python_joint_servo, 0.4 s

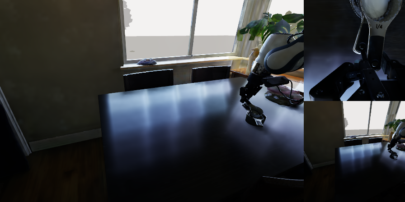R joints -59 45 34 -105 -38 150 3, 616 -291 91, 19 -2 -98, 12 99 0, 26. Camera 208 516 444, 79 -43 -44, -47 -88 1
arm.servo_j([-1.028, 0.789, 0.594, -1.834, -0.659, 2.626, 0.058])
arm.gripper.move(0.026)

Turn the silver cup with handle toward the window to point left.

arm.servo_j([-1.037, 0.783, 0.542, -1.879, -0.587, 2.728, 0.233])
arm.gripper.move(0.000)
